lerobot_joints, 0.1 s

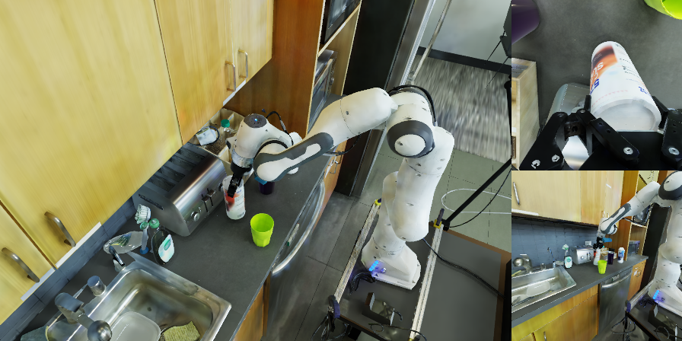R joints 24 0 -11 -128 -1 142 0, 570 135 301, 25 7 -97, -22 98 1, 73. Camera 80 853 1282, 34 -61 -72, -88 -48 0
{"j1.pos": 24.1, "j2.pos": 0.1, "j3.pos": -10.8, "j4.pos": -128.3, "j5.pos": -0.6, "j6.pos": 142.5, "j7.pos": 0.4, "grip.pos": 85}

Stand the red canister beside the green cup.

{"j1.pos": 24.2, "j2.pos": -2.7, "j3.pos": -10.8, "j4.pos": -128.7, "j5.pos": -2.0, "j6.pos": 139.9, "j7.pos": 1.4, "grip.pos": 38}
